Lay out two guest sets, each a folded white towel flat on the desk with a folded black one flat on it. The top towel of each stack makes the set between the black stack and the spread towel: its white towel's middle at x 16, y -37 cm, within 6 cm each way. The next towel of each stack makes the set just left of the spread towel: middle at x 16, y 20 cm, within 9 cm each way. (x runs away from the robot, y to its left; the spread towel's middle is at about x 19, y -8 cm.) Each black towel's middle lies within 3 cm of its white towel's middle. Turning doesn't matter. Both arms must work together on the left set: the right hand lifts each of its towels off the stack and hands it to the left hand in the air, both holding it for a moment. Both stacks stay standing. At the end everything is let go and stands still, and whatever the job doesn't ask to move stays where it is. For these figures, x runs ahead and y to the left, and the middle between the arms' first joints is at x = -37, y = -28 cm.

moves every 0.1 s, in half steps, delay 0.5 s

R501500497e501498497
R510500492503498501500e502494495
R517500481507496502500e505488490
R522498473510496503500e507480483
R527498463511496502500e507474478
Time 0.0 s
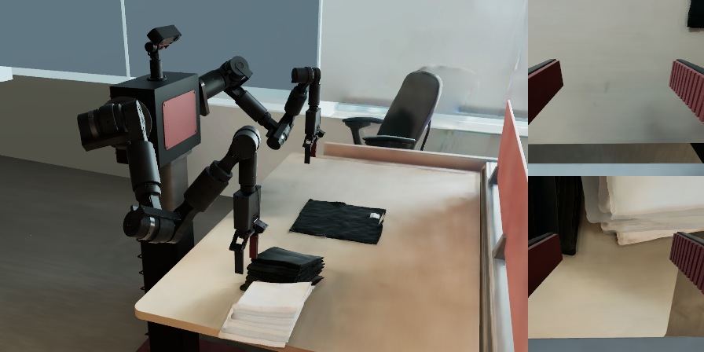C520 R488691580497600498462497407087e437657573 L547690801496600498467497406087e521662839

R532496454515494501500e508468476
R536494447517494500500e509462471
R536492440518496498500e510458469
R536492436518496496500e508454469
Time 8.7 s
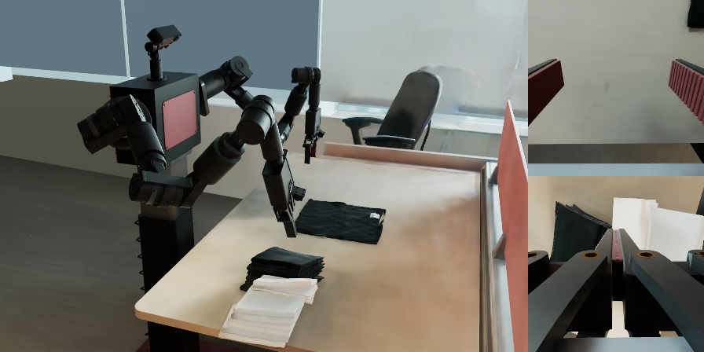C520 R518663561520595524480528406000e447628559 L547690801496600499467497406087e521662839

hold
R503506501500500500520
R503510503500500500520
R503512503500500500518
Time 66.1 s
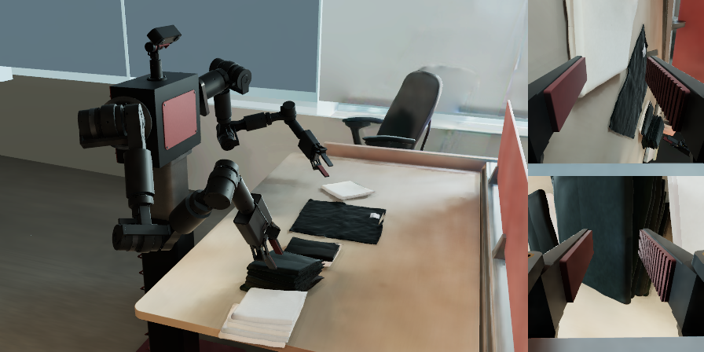C520 R508689588533584542462553424033e429666578 L570703812543541420519409464053e453673864

R499518503
R501518502
R497512497500500500492
R495508493500500500492
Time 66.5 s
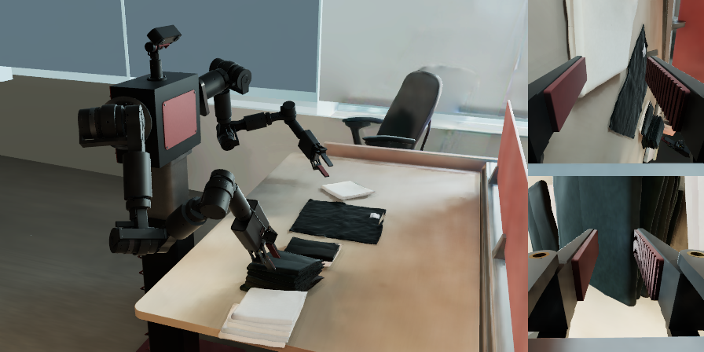C520 R508692592534582546464556426032e426670581 L570703812543541420519409464053e453673864

R495506491500500500485
R495508491501500502492
R497508491500500500488
R497508491500500500493e483498489
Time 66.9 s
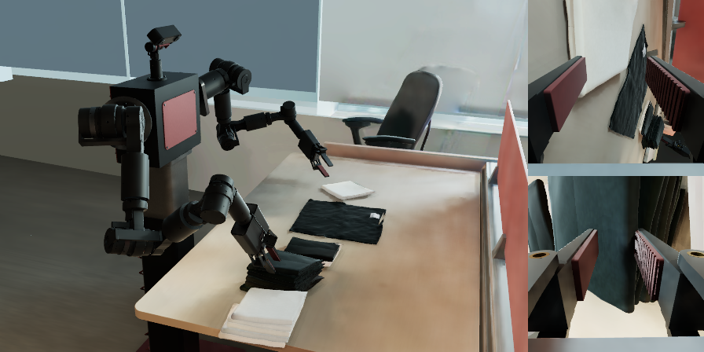C520 R507695592534582545464556425030e423671581 L570703812543541420519409464053e453673864

R496506495500500500488e486498490
R497504499500500500491
R500502500500500500492
R500502500500500500492
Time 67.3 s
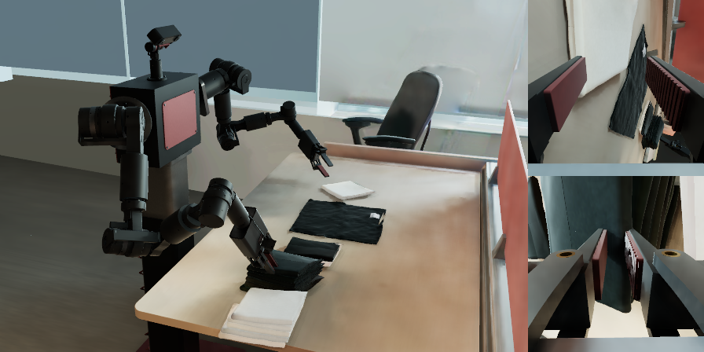C520 R507697591534582546464556425013e422671580 L570703812543541420519409464053e453673864

hold
R500488500
R500476500
R499472498
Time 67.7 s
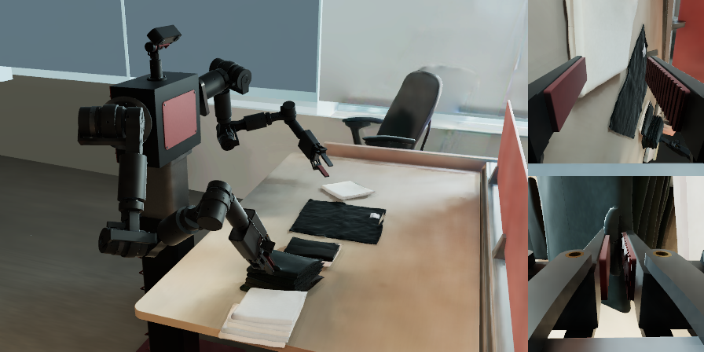C520 R506697590534582546464556425009e420671579 L570703812543541420519409464053e453673864

R502470499
R502468499
R502468499
R502470499e506484481
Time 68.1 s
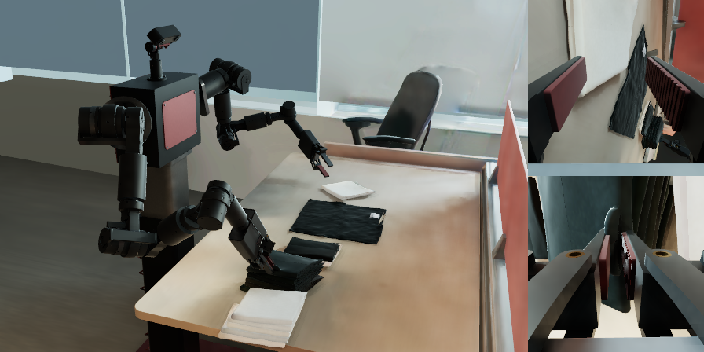C520 R506696590534582546464556426009e421670578 L570703812543541420519409464053e453673864

R500482500e500490483
R500494500
hold
hold
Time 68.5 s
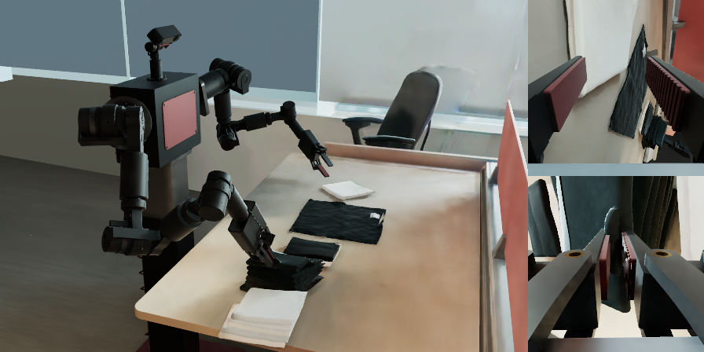C520 R506690590534582546464556426009e423668577 L570703812543541420519409464053e453673864

hold
hold
hold
hold
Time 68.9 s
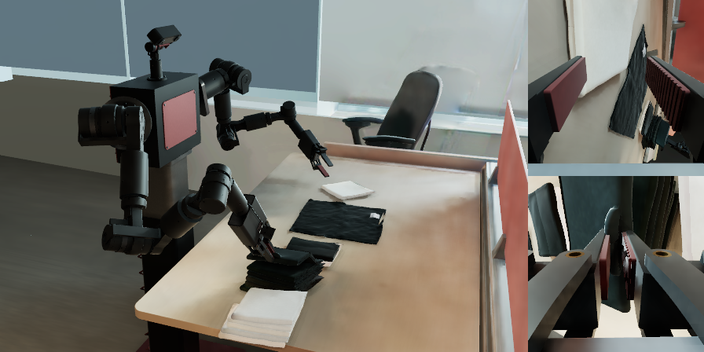C520 R506687589534582545464556425009e424666575 L570703812543541420519409464053e453673864

R508488510503502501492e514496503
R524458532503508503492e545486512
R543424555506512504492e578472521
R550402567505512502492e595462528
R541404562505510502492e589458528
R528432541503506501492e560468519
R513468519e525486510
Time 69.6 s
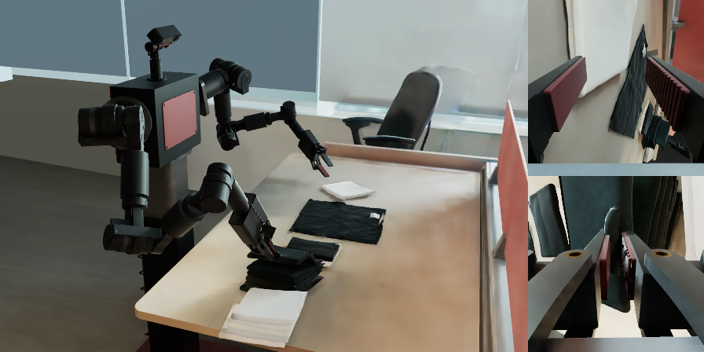C520 R508684592534582545460556428009e429665576 L570703812543541420519409464053e453673864

R504492505
hold
hold
hold
